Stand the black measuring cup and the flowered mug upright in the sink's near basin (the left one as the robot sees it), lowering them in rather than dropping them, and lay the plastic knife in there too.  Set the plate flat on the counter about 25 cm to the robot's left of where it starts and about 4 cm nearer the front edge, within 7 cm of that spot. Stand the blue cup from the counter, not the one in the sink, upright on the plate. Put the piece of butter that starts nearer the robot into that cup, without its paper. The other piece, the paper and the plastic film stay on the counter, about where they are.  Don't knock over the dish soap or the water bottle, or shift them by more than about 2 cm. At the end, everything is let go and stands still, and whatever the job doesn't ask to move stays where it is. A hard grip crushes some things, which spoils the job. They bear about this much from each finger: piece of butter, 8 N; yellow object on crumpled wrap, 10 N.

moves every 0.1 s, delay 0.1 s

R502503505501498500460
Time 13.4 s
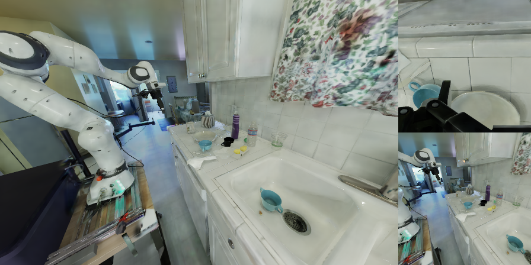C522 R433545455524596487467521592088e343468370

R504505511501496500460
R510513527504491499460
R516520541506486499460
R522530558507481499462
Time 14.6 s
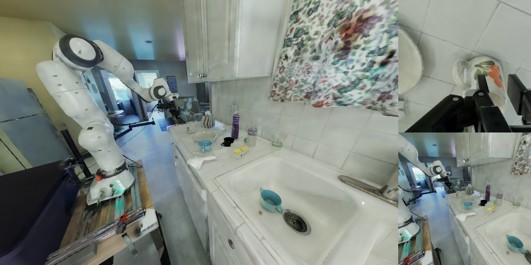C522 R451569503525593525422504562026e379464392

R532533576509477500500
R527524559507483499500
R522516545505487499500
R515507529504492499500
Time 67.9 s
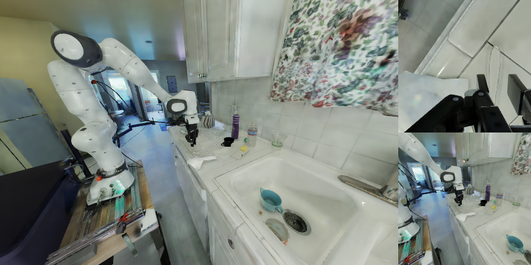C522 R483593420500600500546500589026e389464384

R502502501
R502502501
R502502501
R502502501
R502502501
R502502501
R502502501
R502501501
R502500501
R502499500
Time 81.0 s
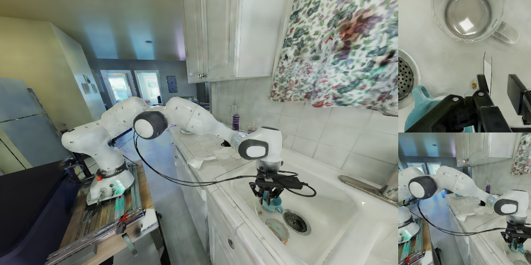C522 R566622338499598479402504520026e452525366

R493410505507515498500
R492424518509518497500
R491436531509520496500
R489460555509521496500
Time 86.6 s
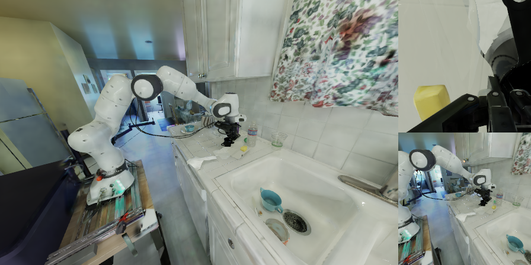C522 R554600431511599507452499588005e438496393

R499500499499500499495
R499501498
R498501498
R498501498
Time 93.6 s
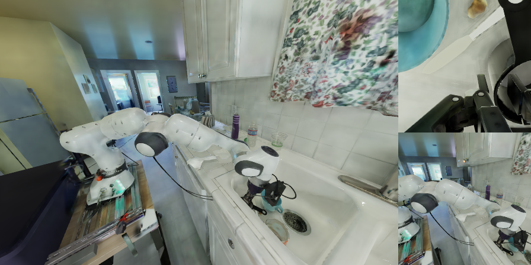C522 R558652357491599510423499437026e453541360

hold
R499495500
R499489501
R498473501
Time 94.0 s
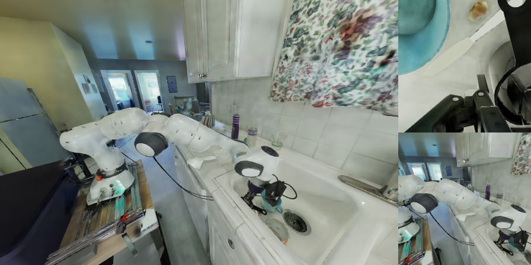C522 R559651357492599510423500437026e453540360

R497457501
R496435500
R493419500
R488409501500500504500
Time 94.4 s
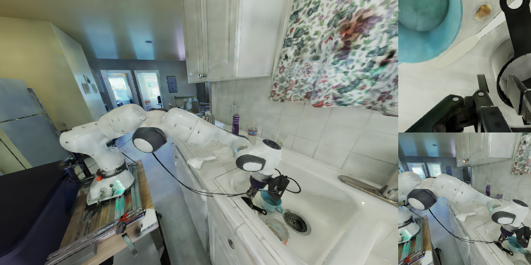C522 R562638357495599511423503436026e452533360

R485405501500500505500
R483406501500500505500
R484410501499500504500
R484422501499501504500
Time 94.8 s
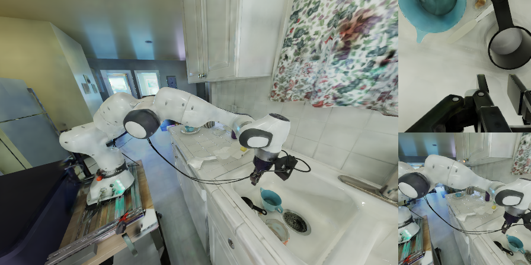C522 R562613357494599511423503436026e449520359

R485432501499501504500
R486452501500501504500
R488466500500501504500
R490482500500502504500
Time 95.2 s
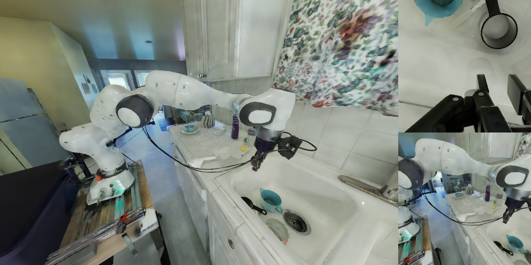C522 R560592357494599510424502435026e446511360

R492491500500502504500
R493495500500502503500
R494496500500502503500
R494496500500502503500
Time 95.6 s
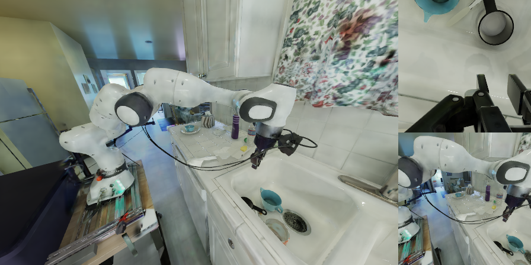C522 R560591357493599510424502435026e446510360

R494496500500502503500
R496496500
R498496500
R499498500
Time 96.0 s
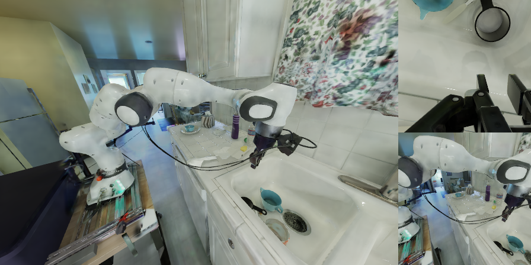C522 R558590357491599511423500436026e446510360

hold
hold
hold
hold
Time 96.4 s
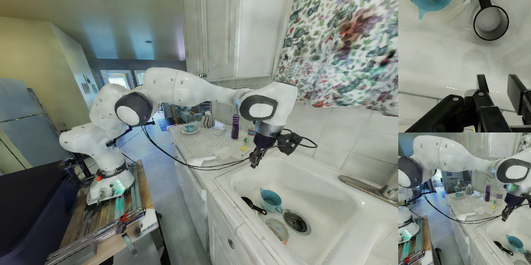C522 R558589357491599511423500437026e446510360

hold
hold
hold
hold
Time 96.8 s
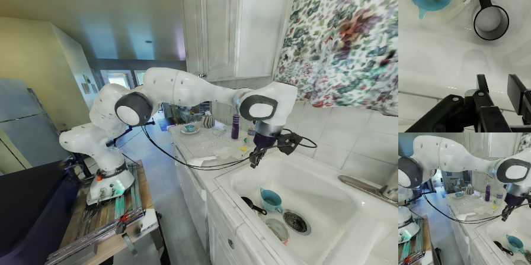C522 R558589357491599511423500436026e446510360

hold
hold
hold
hold
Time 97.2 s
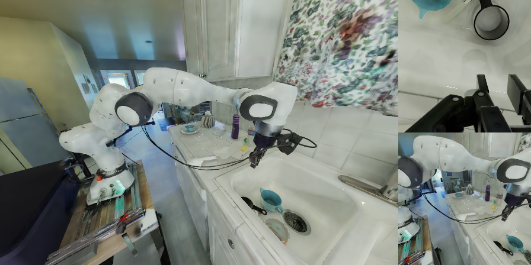C522 R558589357491599511423500436026e446510361

hold
hold
hold
hold
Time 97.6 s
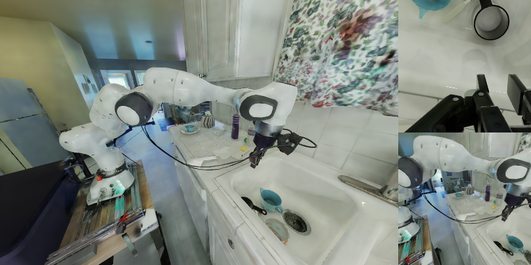C522 R558589357491599511423500436026e446510361

done
